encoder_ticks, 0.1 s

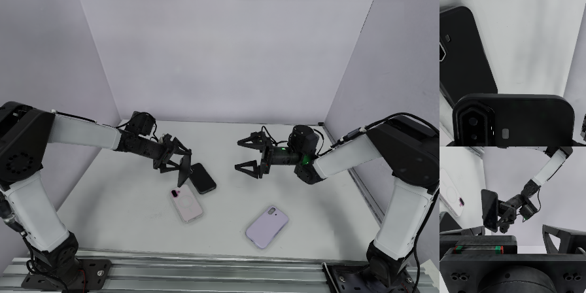R joints 32 105 44 59 -58 90, 280 -55 208, -1 100 -1, 2 1 100, 98. L joints -23 99 56 -6 40 -53, 340 142 127, 21 -78 -58, 15 -56 81, 71. Camera -198 11 652, 76 0 -65, 1 -100 2
2413,3239,2545,2725,1386,3068,98,1790,3175,2684,1975,2505,1446,71

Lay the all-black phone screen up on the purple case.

2411,3243,2535,2744,1379,3068,99,1746,3163,2646,2224,2572,1294,50
